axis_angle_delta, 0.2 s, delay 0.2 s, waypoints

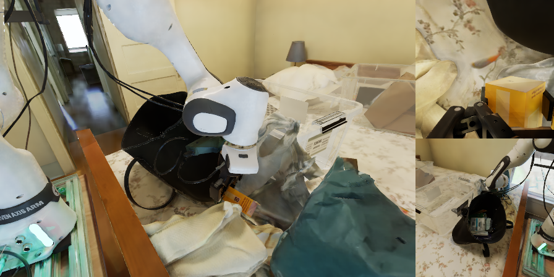R 460 -181 90, -10 16 -98, 95 31 -4, 57. Camera 193 -550 544, 45 75 -49, 84 -53 -5

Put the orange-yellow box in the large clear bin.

position: 0.1 1.2 5.8; rotation: -0.89 0.42 -0.15 0.7; gripper: 1.7
